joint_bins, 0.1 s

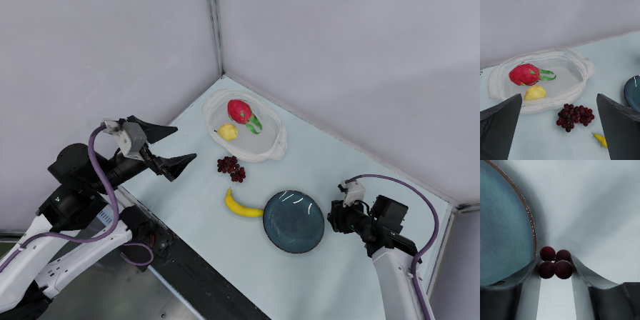R joints 8 112 79 -31 -22 -33, 424 -197 61, 36 42 -83, 74 -68 -3, 32. L joints -2 30 41 -12 15 5, 254 264 323, 96 -28 0, -28 -96 -6, 88. Camera 149 1 751, 33 25 -91, 60 -80 0

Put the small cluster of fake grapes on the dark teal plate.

134 117 114 132 129 130 0 128 128 128 128 128 128 255
